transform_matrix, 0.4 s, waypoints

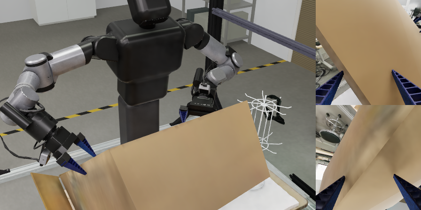R 453 -446 431, 51 51 -69, -79 60 -14, 103. L 402 11 409, 73 -67 -13, -67 -74 3, 103. Camera 1421 -718 1223, -76 41 -50, 48 88 0
right matrix: -0.343 -0.790 0.509 0.453 -0.616 0.598 0.513 -0.446 -0.709 -0.138 -0.692 0.431; gripper: 0.103
left matrix: 0.116 -0.671 0.732 0.402 -0.063 -0.741 -0.669 0.011 0.991 0.031 -0.128 0.409; gripper: 0.103

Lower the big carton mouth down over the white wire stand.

right matrix: -0.051 -0.762 0.645 0.480 -0.580 0.548 0.603 -0.416 -0.813 -0.343 -0.470 0.467
left matrix: -0.177 -0.641 0.747 0.410 -0.131 -0.737 -0.663 0.003 0.976 -0.215 0.046 0.453
